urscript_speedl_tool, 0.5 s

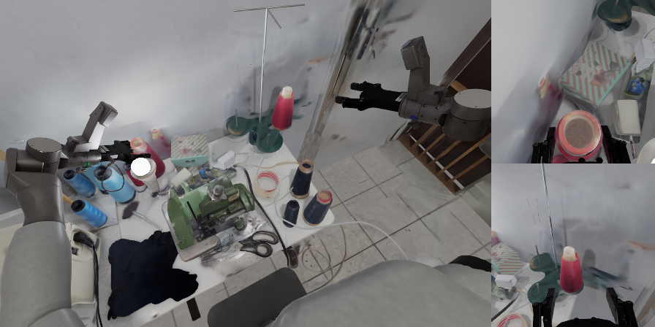R 275 451 503, -65 38 66, 71 1 70, 67. L -334 629 439, 48 68 55, 75 0 -66, 58. Camera 815, 0 85 53, 100 0 0

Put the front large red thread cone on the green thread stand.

speedl(in_tool([0.000, 0.000, 0.000, 0.00, 0.00, 0.00]), a=5) # right
rq_move(7) # right
speedl(in_tool([0.142, 0.027, -0.083, 0.00, 0.00, 0.01]), a=5) # left
rq_move(102) # left
